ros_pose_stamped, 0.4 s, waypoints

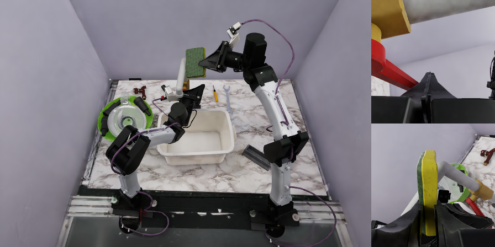R 451 38 436, 37 93 -7, 56 -29 -77, 13. L 455 43 297, 96 -18 22, -24 -7 97, 0. Camera -162 30 974, 53 8 -85, 10 -99 -3
right_pose: {position: {x: 0.4508, y: 0.0383, z: 0.4356}, orientation: {x: -0.724, y: -0.110, z: -0.346, w: 0.586}}
right_gripper: {position: 0.0130}
left_pose: {position: {x: 0.4546, y: 0.0429, z: 0.2970}, orientation: {x: 0.501, y: 0.371, z: 0.531, w: 0.575}}
left_gripper: {position: 0.0000}

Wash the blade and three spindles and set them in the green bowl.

right_pose: {position: {x: 0.4508, y: 0.0383, z: 0.4356}, orientation: {x: -0.725, y: -0.109, z: -0.346, w: 0.586}}
right_gripper: {position: 0.0000}
left_pose: {position: {x: 0.4528, y: 0.0389, z: 0.2748}, orientation: {x: 0.522, y: 0.372, z: 0.523, w: 0.562}}
